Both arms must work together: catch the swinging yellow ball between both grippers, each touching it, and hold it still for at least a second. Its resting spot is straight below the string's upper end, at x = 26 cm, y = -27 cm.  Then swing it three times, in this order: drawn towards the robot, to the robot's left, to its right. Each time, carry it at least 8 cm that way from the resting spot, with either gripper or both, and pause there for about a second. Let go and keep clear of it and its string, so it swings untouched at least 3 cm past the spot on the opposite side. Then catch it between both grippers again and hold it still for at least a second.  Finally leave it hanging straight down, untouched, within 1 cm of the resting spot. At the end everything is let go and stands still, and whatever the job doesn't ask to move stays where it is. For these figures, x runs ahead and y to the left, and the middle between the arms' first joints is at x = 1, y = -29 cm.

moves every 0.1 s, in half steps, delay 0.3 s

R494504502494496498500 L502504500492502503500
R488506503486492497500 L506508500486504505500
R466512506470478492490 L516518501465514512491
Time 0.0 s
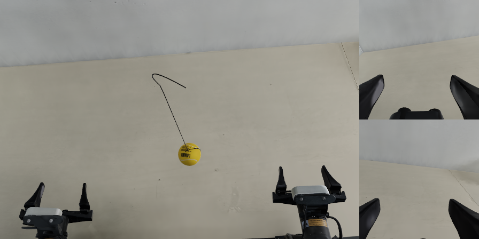C565 R573695309507528596599486497100 L419694299496526596599513500100

R449514507459468487490 L528522502451522515491
R421514509451448485485 L552522505439540516485
R399512509445434484490 L570522507433554516489
R399512507451434487485 L574518505441558510483
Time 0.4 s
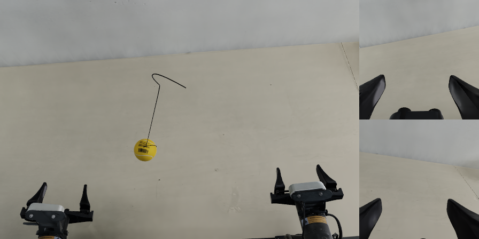C565 R569697309498541591598484509091 L420697299500541591598518493092

R411498508468440496488 L571500513462558499488
R391490511472426502494 L591488522467572488494
R368474519479414511489 L608466539477584478489
R352464524483406517490 L617454552484592469489
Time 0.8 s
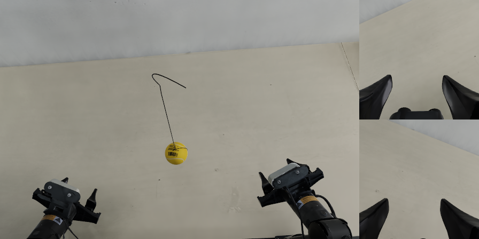C565 R554699310474565571587485547070 L430700300518570569590516460071

R364462527492416524489 L600446559500582464488
R378462526500426526493 L584444562511570463492
R412468520505446522494 L559452550514548469493
R437474516505462518500 L542462537514534475500
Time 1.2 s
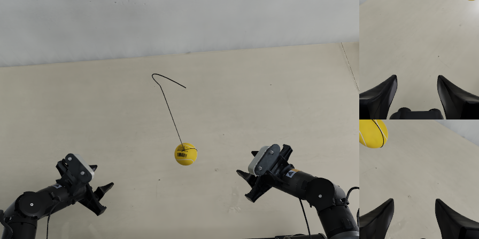C565 R533694314441569542556498583056 L447695309555572543563499422057

R465486508503478512500 L523476520507518482500
R480490501502488506500 L514484507505510490500
R490494497500494504500 L508490501502506494500
R492496497 L508492501500504496500
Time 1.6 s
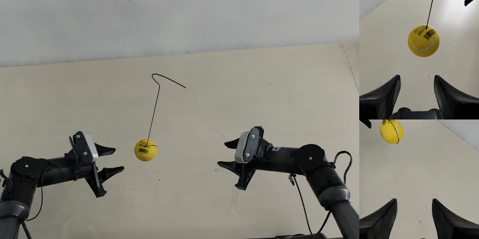C565 R522692318426562528536502593051 L454690316572561534544497410051

R494496498 L508492501
R494496498 L506492500
R494496500 L506494500
R496498500 L504496500
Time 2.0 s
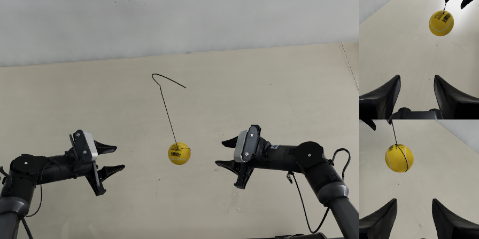C565 R522691317426561527535502594051 L454690316573560533543498410051

hold
hold
hold
hold
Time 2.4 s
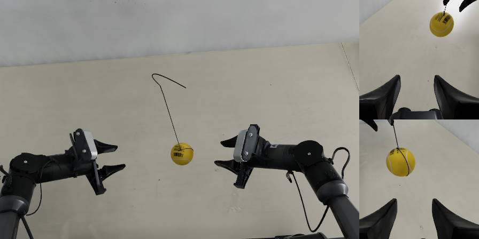C565 R521691317425561526534502594051 L455689317574559532542497409051

hold
hold
hold
hold
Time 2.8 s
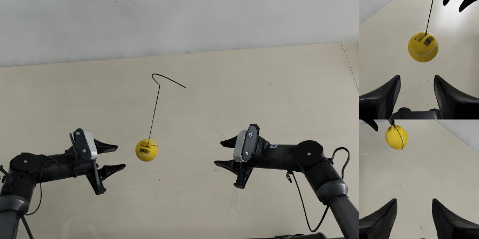C565 R521691317425561526534502594051 L455689317574559532542497409051

hold
hold
R484504499500498500500
R466508498
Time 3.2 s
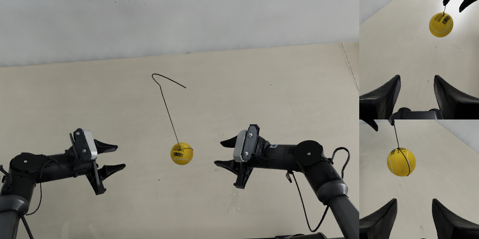C565 R521691317425561525534502594051 L455689317574559532542497409051

R428514499502494498500 L504502500
R398520501502494498500 L510502501
R385518504502496500494 L552512502500504500500
R387512506500498500494 L590522506500508500500
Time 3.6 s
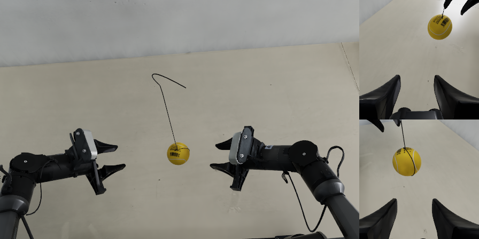C565 R515692315423560521528503596051 L455689317574559532542497409051

R421506509 L620524510500508500494
R453502509 L629524513498506500494
R483500509 L596516510
R495500510502506500500 L557506512502498502500
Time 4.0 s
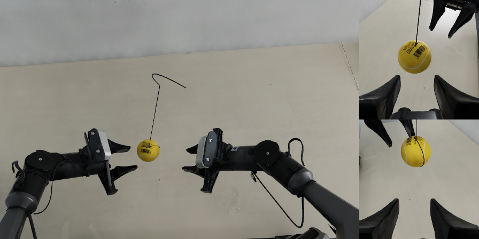C565 R496695314422561516522502598045 L468691316577558527535497407048

R499498510502506500488 L523502512502496502487
R500498506502504500488 L514500503502500500487
R498498502500502500494 L515500493500504500493
R496498496 L513500491498504500495
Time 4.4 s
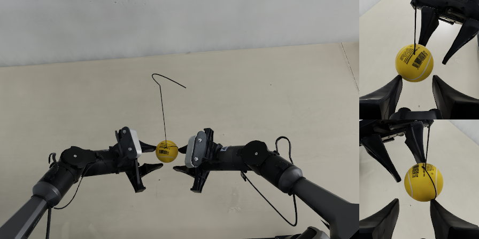C565 R494695315423561519525502597039 L480693319576559528536497407040

R496498496 L513500491498504498495
R496498494 L513500489498506498495
R496498494 L513500489500506500505
R496498494 L513500489
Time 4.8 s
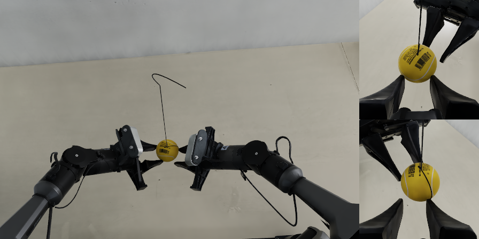C565 R494695316424561520527501596034 L480693319575559528537498407039

R494498494 L513500489
R494498494 L513500489
R496498494 L513500489
R496498494 L513500489
R494498494 L513500489
R494498494 L513500489
R496498494 L513500489
R496498494 L513500489
R494498494 L513500489
R496498494 L513500489
R496498494 L513500489
R494498494 L513500489
R497498478 L514500475
R498498464 L515498459
R501492428 L515494425
R503486400 L515490397
R504476384 L516482383
R506466382 L516474381
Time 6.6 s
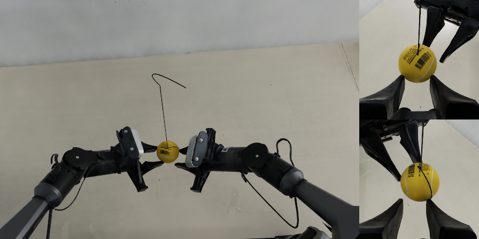C565 R495695313424562521528501596033 L480693316575560528537498407038

R502464404 L513472403
R501464428 L511474427
R499472462504496504500 L509482458
R495480482504498504500 L507488478
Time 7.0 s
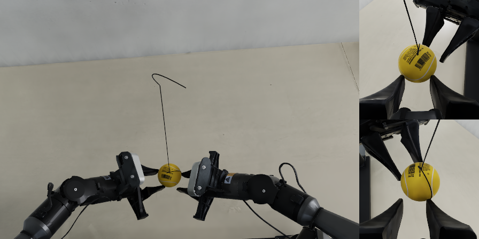C565 R496693295425563519527502596033 L482690298575560527535497406038

R494484494506498504500 L505492490
R494484498506498504500 L505492492
R492484497506498504500 L504492494
R494484498506498504500 L504492494
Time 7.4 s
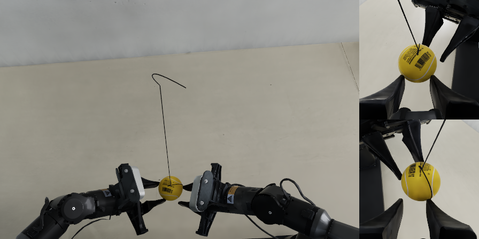C565 R497691290425564518526503597033 L482689293575561525534497406038

R494484498506498504500 L504492494
R494484498506498504500 L506492494
R492484497506498504500 L504494494
R492484499506498504500 L504494494
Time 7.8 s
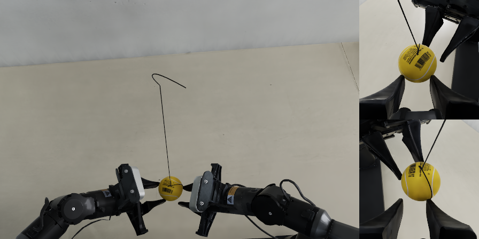C565 R497691290425564518526503597033 L482689293575561525534497406038

R494484500506498504500 L504494494
R494484500506498504500 L504492494
R492484499506498504500 L504494494
R492484499506498504500 L504494494
